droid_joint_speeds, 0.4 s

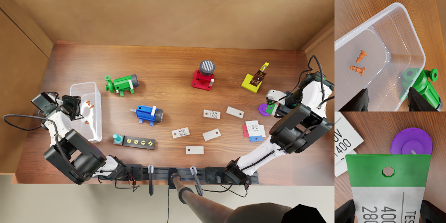R joints -38 116 96 -69 0 -101, 299 -494 114, 0 0 -100, 87 -48 0, 63. L joints 48 85 52 -22 28 -33, 302 469 143, 69 7 -73, 70 -32 63, 37. Camera -37 23 930, 36 2 -93, 4 -100 -1

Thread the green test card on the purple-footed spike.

[-0.01, 0.30, 0.45, -0.16, 0.00, -0.01, 0.38, 0.00, 0.00, 0.00, 0.00, 0.00, 0.00, 0.60]
